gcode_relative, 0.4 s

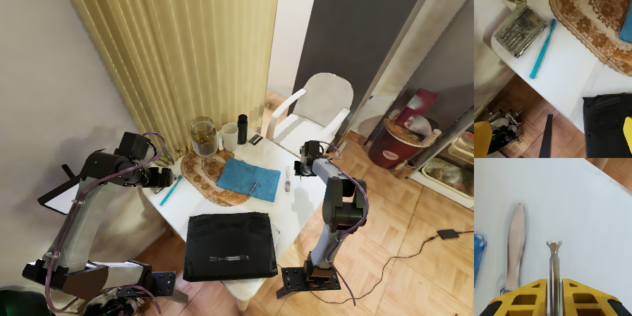R 449 -358 73, 46 -5 -89, -13 -99 -1, 6. L 274 254 299, 45 0 -90, -2 -100 -1, 93. Camera -114 -24 888, 63 -2 -78, -3 -100 0

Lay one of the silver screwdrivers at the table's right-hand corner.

T1 G91 G1 X-19.9 Y-68.1 Z-54.9 A1.1 B6.6 C-7.7 S0.0
